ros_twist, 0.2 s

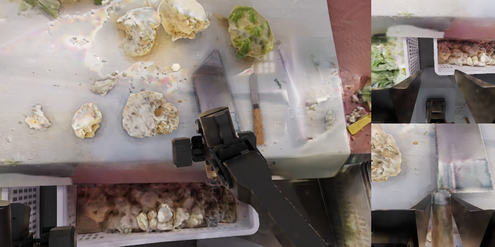R 337 -132 35, 40 2 -92, 8 -100 1, 24. L 152 234 114, 26 0 -97, 1 -100 0, 56. Camera 204 31 779, 23 -15 -96, -5 -99 14

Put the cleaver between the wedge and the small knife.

right_twist: {linear: {x: 0.000, y: -0.001, z: -0.054}, angular: {x: 0.00, y: 0.00, z: -0.02}}
right_gripper: {position: 0.000}
left_twist: {linear: {x: 0.000, y: 0.000, z: 0.000}, angular: {x: 0.00, y: 0.00, z: 0.00}}
left_gripper: {position: 0.056}
